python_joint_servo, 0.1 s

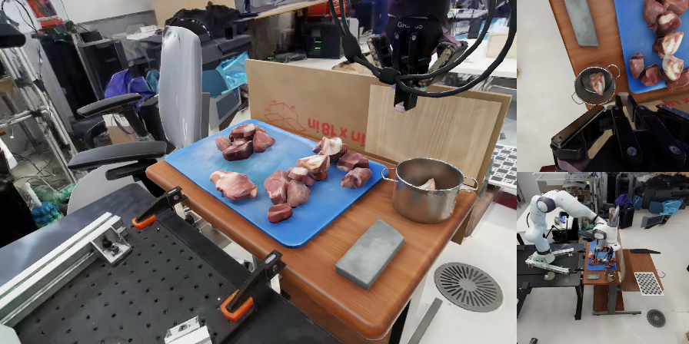R joints -7 22 -8 -108 3 131 -4, 613 -157 179, 0 0 -100, 21 98 0, 12. Camera 169 -349 358, 52 66 -54, 73 -67 -11
arm.servo_j([-0.123, 0.384, -0.135, -1.879, 0.047, 2.279, -0.070])
arm.gripper.move(0.012)

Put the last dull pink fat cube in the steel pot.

arm.servo_j([-0.155, 0.395, -0.128, -1.882, 0.048, 2.294, -0.220])
arm.gripper.move(0.013)
